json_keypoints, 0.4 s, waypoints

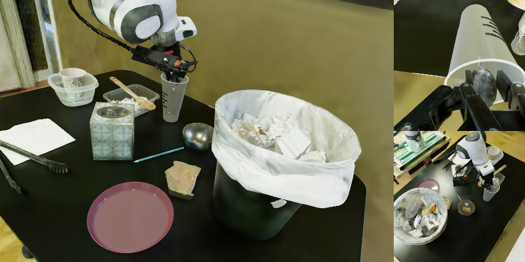R 722 46 173, 45 12 -89, -26 97 -1, 36. Camera 125 -480 493, 70 46 -55, 62 -77 15
{"arm": {"points": [667.7, 32.0, 278.8, 729.0, 19.0, 172.7, 714.6, 72.8, 172.4]}}

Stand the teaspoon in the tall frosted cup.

{"arm": {"points": [671.0, 32.5, 275.0, 730.1, 38.1, 170.2, 725.0, 57.4, 170.2]}}
